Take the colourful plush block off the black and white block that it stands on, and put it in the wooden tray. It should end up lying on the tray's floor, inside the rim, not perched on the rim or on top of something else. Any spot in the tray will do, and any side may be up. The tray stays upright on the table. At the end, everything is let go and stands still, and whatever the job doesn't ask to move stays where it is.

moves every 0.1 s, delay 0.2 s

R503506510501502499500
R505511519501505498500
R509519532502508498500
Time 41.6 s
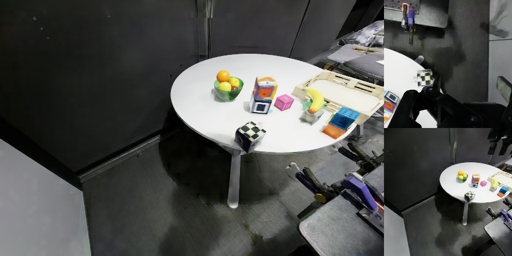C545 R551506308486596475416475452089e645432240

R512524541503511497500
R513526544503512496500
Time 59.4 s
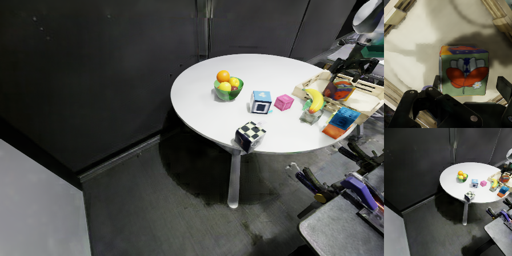C545 R671601408498600499402498520089e647463318

R506489490500500496500
R507497491500500496500
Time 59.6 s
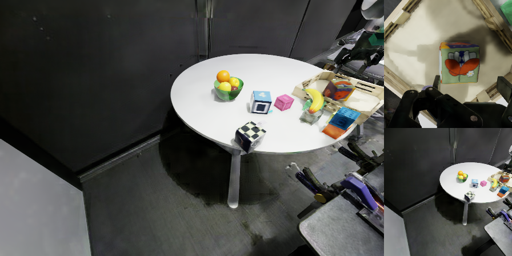C545 R671593409497600500402497520089e647459315

R508498494500500496500
R508496496501500496500
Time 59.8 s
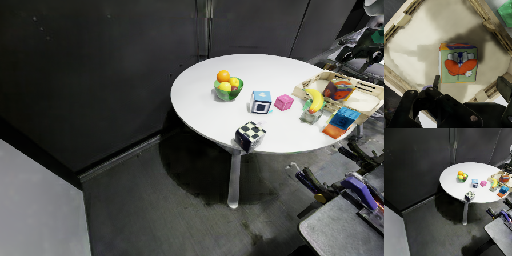C545 R670592408497600500402497520089e646458314

R508495498501500496500
R505495499501500497500
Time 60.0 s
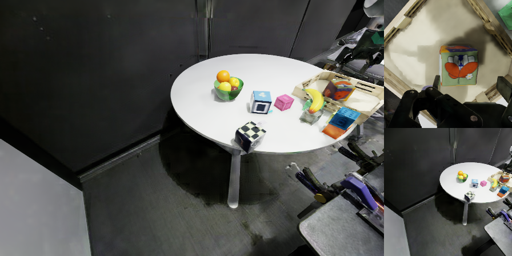C545 R671592407497600499402497520089e646458314

R502496500
R500497500
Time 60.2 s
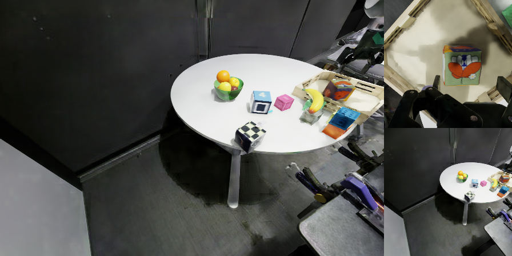C545 R672592407499600499402499519089e646458314

hold
hold
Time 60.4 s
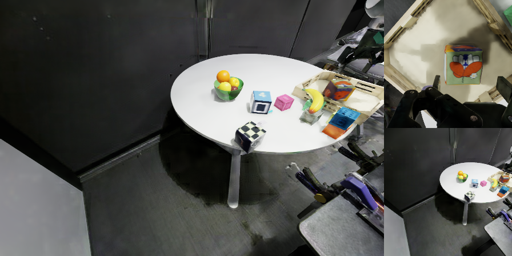C545 R672591406500600499402500519089e646457313

hold
hold
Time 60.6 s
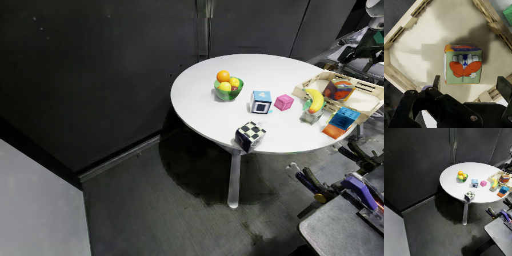C545 R672591406500600500402500519089e646457313

hold
hold
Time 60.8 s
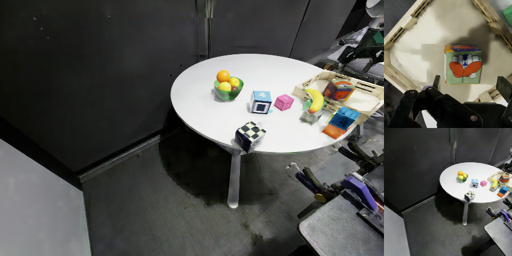C545 R672591406500600500402500520089e646457313

hold
hold
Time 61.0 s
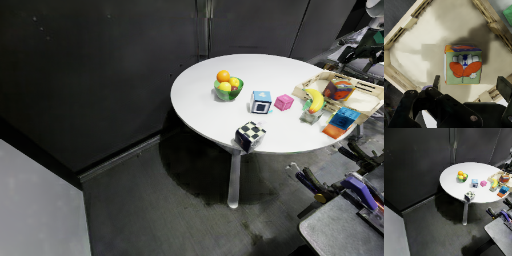C545 R672591406500600500402500520089e646457313

hold
hold
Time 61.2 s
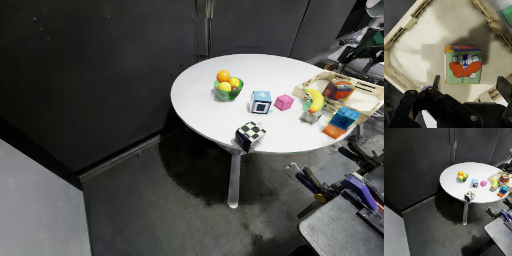C545 R672591406500600500402500520089e646457313

hold
hold
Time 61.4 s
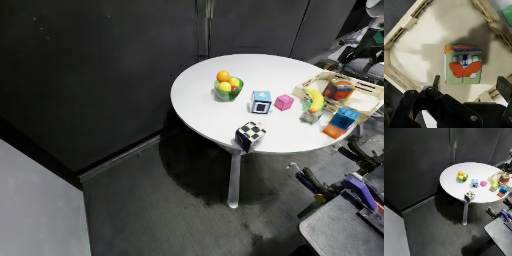C545 R672591406500600500402500520089e646457313

hold
hold
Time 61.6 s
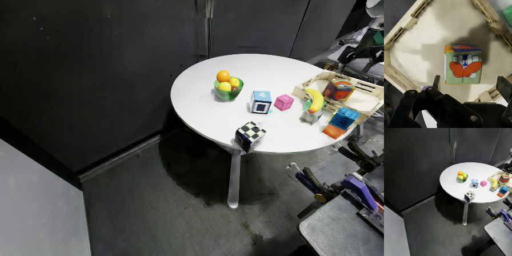C545 R672591406500600500402500520089e646457313

hold
hold
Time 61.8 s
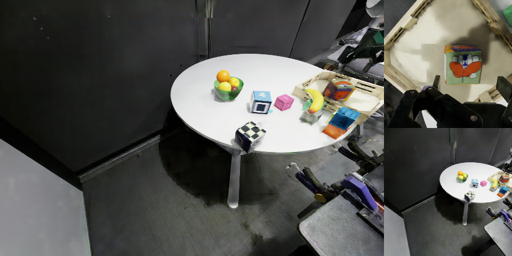C545 R672591406500600500402500520089e646457313

done
